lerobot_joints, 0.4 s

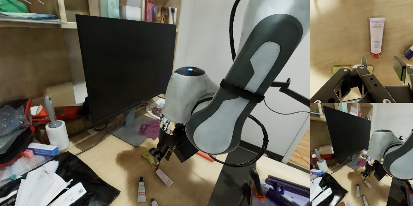R joints 23 8 -18 -157 -6 173 27, 427 32 75, 14 -4 -99, 25 97 0, 46. Camera 248 398 507, 47 -76 -45, -82 -56 8
{"j1.pos": 22.8, "j2.pos": 8.1, "j3.pos": -17.7, "j4.pos": -156.8, "j5.pos": -6.4, "j6.pos": 173.3, "j7.pos": 27.2, "grip.pos": 52}

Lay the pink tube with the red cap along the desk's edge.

{"j1.pos": 21.8, "j2.pos": 7.9, "j3.pos": -16.7, "j4.pos": -157.8, "j5.pos": -6.2, "j6.pos": 174.3, "j7.pos": 24.4, "grip.pos": 52}
